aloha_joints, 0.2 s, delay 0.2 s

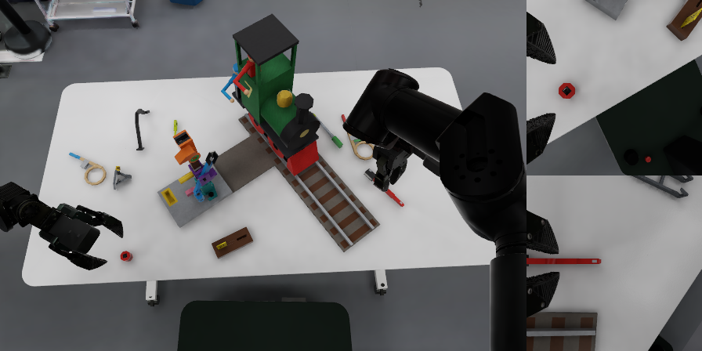R joints -92 -17 129 -48 109 -70 -40, 476 -318 46, -23 -18 -96, -64 77 1, 23. L joints -87 83 -114 -104 4 -11 -60, 312 349 62, -13 -28 -95, -90 44 -1, 60. Camera 161 -12 856, 39 1 -92, 0 -100 -1
[-1.519, 1.442, -1.994, -1.811, 0.072, -0.190, -1.042, 0.63, -1.601, -0.294, 2.245, -0.837, 1.901, -1.230, -0.695, 0.24]

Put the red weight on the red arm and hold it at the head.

[-1.505, 1.426, -2.006, -1.816, 0.048, -0.172, -1.028, 0.64, -1.601, -0.294, 2.245, -0.837, 1.901, -1.230, -0.694, 0.24]
